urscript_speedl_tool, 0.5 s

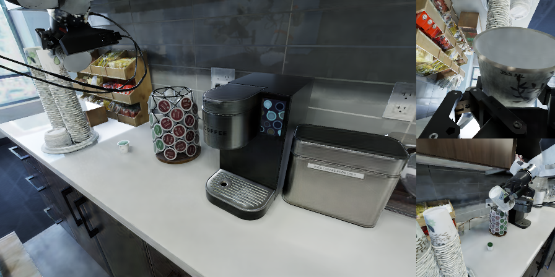R -455 35 704, -60 54 59, -64 13 -76, 73. Camera 463, -1 47 89, 100 3 0

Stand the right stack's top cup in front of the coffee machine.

speedl(in_tool([0.103, 0.010, -0.031, -0.02, 0.48, 0.00]), a=5)
rq_move(44)
